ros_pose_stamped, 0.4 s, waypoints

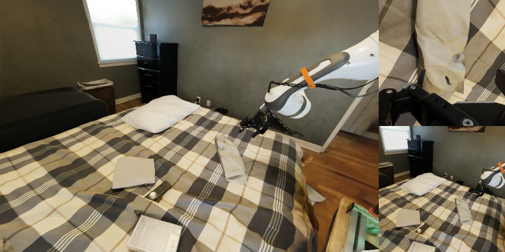R 565 -214 196, 32 19 -93, 57 75 35, 87. Camera 292 488 645, 62 -59 -52, -66 -75 5
pose: {position: {x: 0.5653, y: -0.2142, z: 0.1963}, orientation: {x: 0.325, y: 0.927, z: 0.146, w: 0.119}}
gripper: {position: 0.0872}

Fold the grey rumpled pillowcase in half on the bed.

pose: {position: {x: 0.5500, y: -0.2114, z: 0.1996}, orientation: {x: 0.320, y: 0.933, z: 0.128, w: 0.100}}
